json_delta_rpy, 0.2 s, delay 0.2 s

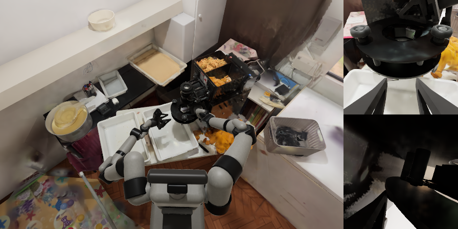R 615 -120 308, 91 6 -41, -21 92 -32, 35. L 516 68 262, 49 -84 -23, -86 -51 0, 39. Camera -146 0 1324, 54 4 -84, 3 -100 -2

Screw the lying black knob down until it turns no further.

{"right": {"position": {"x": 0.1, "y": 0.1, "z": 0.4}, "rotation": {"roll": 0.0, "pitch": 0.0, "yaw": 0.2}, "grip": 0.26}}
